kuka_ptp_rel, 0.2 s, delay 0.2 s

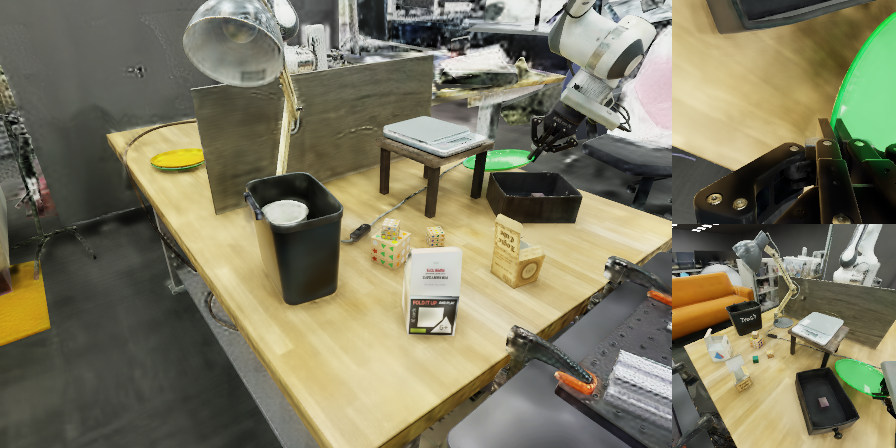R joints -35 54 -15 -84 51 126 -26, 545 -450 80, 34 31 -89, 74 50 45, 4. Camera 18 564 476, 70 -51 -49, -60 -80 -2

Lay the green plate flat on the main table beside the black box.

PTP_REL {A1 -0.41, A2 1.60, A3 0.43, A4 1.21, A5 0.54, A6 0.32, A7 -0.46}
GRIP(0.1)
